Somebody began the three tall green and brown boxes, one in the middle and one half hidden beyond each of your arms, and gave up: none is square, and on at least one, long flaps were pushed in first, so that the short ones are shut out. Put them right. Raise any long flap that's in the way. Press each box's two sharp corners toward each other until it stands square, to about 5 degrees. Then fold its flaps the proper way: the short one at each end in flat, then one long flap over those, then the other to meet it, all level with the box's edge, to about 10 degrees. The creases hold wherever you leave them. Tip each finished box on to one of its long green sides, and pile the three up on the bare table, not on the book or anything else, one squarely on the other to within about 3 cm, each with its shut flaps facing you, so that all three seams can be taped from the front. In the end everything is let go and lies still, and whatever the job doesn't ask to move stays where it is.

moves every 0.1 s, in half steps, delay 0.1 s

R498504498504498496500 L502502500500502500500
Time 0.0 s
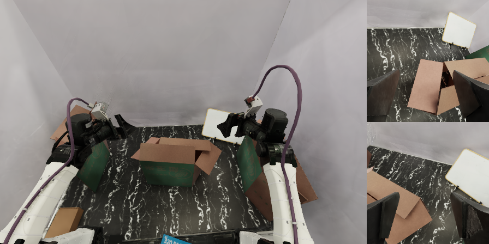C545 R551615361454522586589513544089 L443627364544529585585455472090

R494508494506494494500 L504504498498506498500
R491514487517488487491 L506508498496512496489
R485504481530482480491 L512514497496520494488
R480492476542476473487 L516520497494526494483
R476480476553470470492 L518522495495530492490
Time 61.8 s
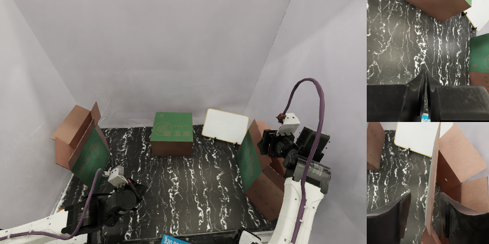C545 R590625341499546589600498502050 L464665313523549584578439514000

R522514502487512515500 L497496490492484497500
R520510506491508513500 L498496496496488500500
R520510506491508511500 L500496496496488502500
R521510508491508511500 L502494494496490502500
R521508508491508513500 L505492492496490500500
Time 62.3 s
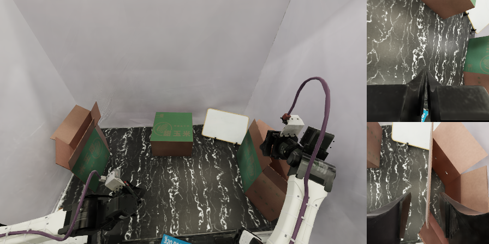C545 R592627339501551586600503497050 L464664309522553582574436522000

R517506509493508511500 L504494498500492502500
R513506511495506510500 L502496504502492506500
R509504513497504508500 L501496508503494508500
R511502515498502506500 L501496510505494510500
R511502515498502506500 L503494510505496508500
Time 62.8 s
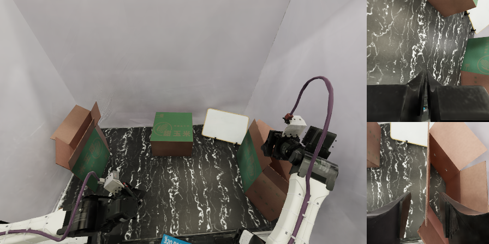C545 R593627338502552585600505495050 L464664308521555580571435526000

R511502515498502506500 L503494510507496509500
R509504513 L503494508506498506500
R505504508 L502498506504498506500
L498498504
R500496500
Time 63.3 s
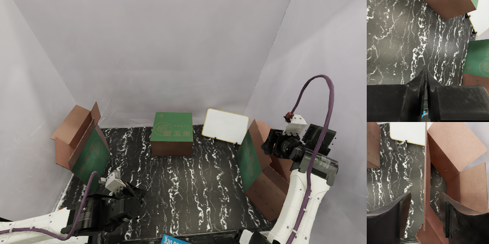C545 R594628340502554584600507493050 L464663309518554582573437526000

R500496500
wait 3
R498508502
R498516502
R496536502500498502492
R494554504498498502492
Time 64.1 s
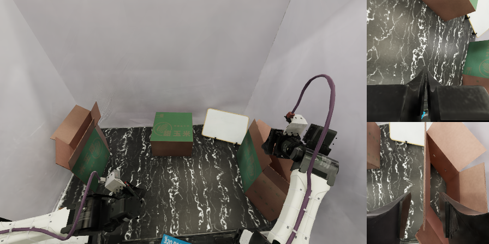C545 R594629340502554584599508493047 L464663309518554582573437526000

R494556506500498500485
R493544508504498498490
R499526508508500497478
R497514508508500495484
R499502510508500495478
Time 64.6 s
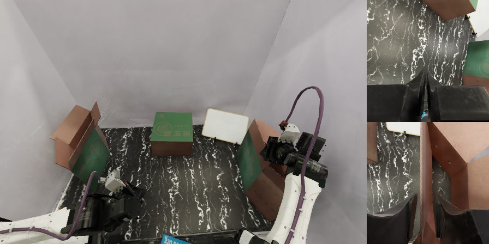C545 R594640339500557582599511492018 L464663309518554582573437526000

R497498508506498494488
R497498508506498494493
R498500506504498496500
R498500506504498496500
R496502504
